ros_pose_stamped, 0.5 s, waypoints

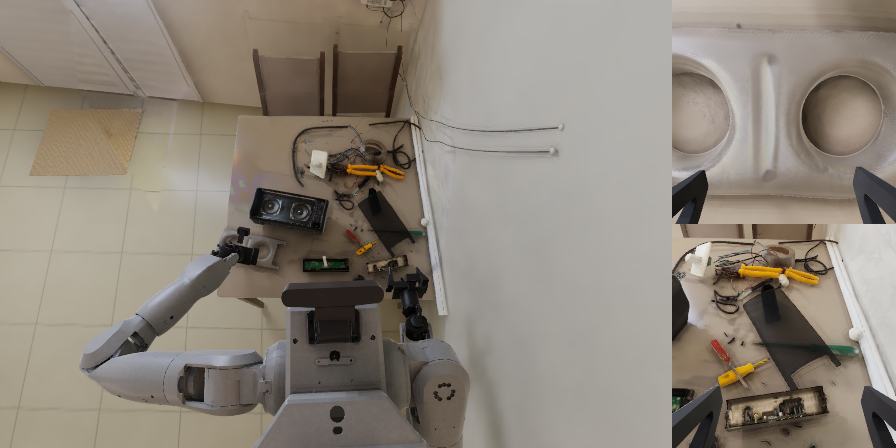R 297 -247 246, 92 1 -40, 1 -100 0, 89. L 419 350 58, 27 -7 -96, -23 -97 0, 89. Camera 72 9 1413, 33 -2 -95, -2 -100 1
right_pose: {position: {x: 0.2969, y: -0.2473, z: 0.2465}, orientation: {x: -0.837, y: -0.006, z: -0.547, w: 0.002}}
right_gripper: {position: 0.0891}
left_pose: {position: {x: 0.4193, y: 0.3500, z: 0.0576}, orientation: {x: 0.983, y: -0.115, z: 0.141, w: 0.017}}
left_gripper: {position: 0.0889}

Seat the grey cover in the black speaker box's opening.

right_pose: {position: {x: 0.2970, y: -0.2472, z: 0.2464}, orientation: {x: -0.837, y: -0.007, z: -0.547, w: 0.002}}
left_pose: {position: {x: 0.4502, y: 0.3569, z: 0.0367}, orientation: {x: 0.980, y: -0.117, z: 0.160, w: 0.020}}
left_gripper: {position: 0.0888}
